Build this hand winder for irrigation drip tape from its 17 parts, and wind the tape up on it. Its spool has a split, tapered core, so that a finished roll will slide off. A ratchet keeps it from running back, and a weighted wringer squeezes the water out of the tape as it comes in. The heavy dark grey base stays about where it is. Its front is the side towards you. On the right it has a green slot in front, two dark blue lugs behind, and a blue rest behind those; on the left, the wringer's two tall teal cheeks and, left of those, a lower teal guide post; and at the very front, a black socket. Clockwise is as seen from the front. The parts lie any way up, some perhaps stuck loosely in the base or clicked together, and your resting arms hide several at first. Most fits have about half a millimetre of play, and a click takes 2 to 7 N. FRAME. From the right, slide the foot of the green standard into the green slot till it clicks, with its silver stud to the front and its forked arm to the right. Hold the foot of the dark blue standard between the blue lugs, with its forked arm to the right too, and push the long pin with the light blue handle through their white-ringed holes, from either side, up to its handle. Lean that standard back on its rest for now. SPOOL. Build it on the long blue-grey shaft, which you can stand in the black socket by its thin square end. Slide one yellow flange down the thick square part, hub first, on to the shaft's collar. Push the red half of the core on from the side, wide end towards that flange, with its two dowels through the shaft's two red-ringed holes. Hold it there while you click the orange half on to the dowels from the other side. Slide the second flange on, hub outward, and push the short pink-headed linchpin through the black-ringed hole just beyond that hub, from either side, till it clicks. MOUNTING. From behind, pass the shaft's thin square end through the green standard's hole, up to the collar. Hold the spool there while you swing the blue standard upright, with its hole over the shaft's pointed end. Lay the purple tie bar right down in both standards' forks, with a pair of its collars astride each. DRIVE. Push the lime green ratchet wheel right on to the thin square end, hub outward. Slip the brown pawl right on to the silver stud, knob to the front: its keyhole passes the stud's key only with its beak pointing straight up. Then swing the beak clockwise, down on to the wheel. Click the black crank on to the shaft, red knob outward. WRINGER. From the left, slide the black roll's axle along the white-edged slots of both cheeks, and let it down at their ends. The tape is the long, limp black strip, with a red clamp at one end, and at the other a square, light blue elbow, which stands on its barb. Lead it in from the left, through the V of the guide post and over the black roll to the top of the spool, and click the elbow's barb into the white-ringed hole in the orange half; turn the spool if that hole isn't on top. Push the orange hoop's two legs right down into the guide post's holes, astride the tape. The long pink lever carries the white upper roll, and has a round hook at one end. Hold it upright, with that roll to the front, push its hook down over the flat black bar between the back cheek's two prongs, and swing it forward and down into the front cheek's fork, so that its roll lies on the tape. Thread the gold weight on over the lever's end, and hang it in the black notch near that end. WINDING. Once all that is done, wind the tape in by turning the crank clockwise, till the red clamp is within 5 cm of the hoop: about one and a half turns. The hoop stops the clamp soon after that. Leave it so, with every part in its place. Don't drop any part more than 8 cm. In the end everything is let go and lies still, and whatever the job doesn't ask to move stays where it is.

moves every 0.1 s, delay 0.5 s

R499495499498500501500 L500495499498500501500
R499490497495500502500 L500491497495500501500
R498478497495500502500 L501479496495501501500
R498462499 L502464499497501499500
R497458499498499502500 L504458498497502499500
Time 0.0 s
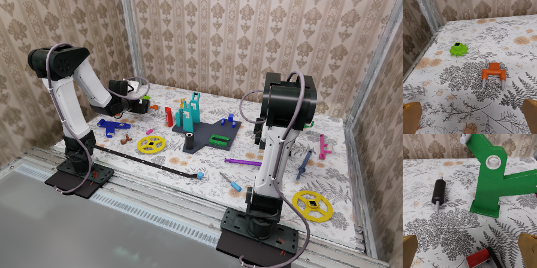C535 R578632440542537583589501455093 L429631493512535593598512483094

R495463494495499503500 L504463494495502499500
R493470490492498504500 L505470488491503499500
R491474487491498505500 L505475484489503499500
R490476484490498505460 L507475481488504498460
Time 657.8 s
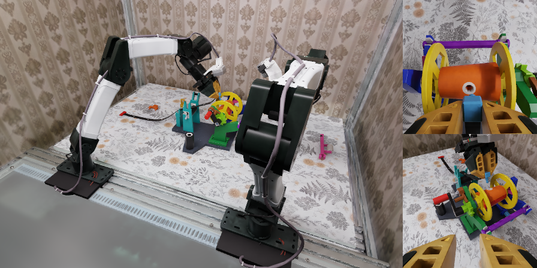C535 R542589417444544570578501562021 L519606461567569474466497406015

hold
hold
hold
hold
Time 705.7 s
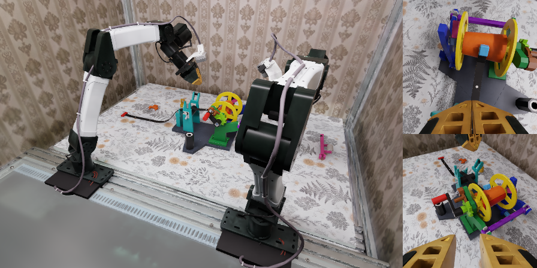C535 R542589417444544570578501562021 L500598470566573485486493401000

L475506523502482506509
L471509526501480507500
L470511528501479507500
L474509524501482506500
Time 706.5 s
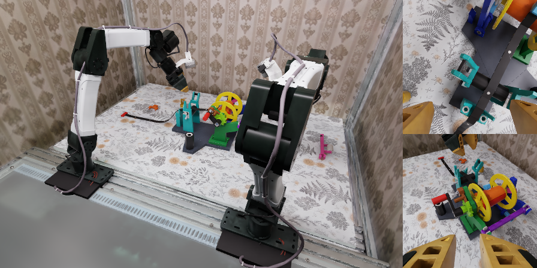C535 R542589417444544570578501562021 L486607480559581501519487403071

L466512528501478509500
L472510524501482508500
L468513525500480508500
L465515527500478509500
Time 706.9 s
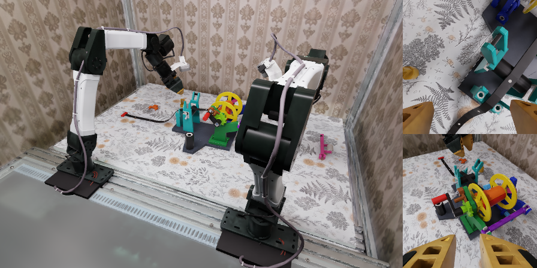C535 R542589417444544570578501562021 L478613485553584507535486407071

L471515523500482508500
L467518525499480510500
L465522526498478510500
L470521522498482509500
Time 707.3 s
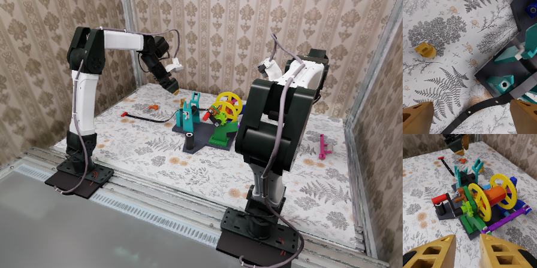C535 R542589417444544570578501562021 L471616490547587514550487414071

L466526524497480511500
L463531524495478512500
L469527520496482511500
L466526525497480511500
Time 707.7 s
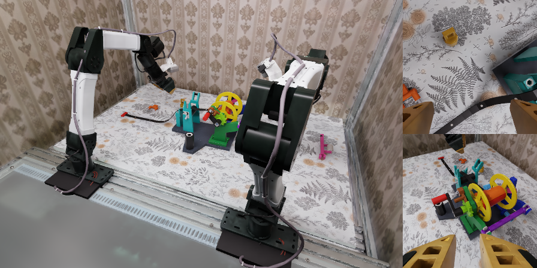C535 R542589417444544570578501562021 L464618495541589520563488424071

L466522527498479510500
L471518525499482509500
L472518526500483509500
L475516525501485508500
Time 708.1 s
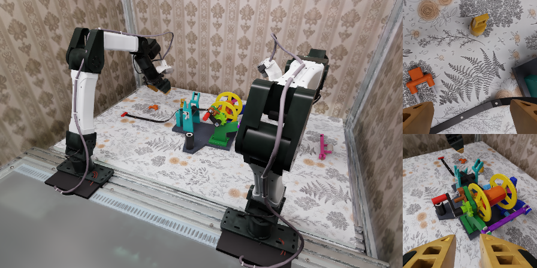C535 R542589417444544570578501562021 L456622500532592523576490435071

L478515525502486507500
L480516523501488507500
L483516520501489507500
L486515518501491506500
